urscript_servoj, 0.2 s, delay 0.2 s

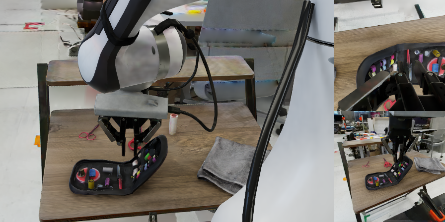R joints 10 12 12 -136 -4 147 30, 465 192 138, -2 0 -100, 8 100 0, 21. Camera -254 204 704, 83 -10 -54, -9 -99 5
servoj([0.1774, 0.2022, 0.2045, -2.3752, -0.0713, 2.5614, 0.5216])
rq_move(193)

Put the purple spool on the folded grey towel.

servoj([0.2365, 0.3958, 0.1833, -2.2304, -0.1489, 2.6114, 0.6460])
rq_move(192)
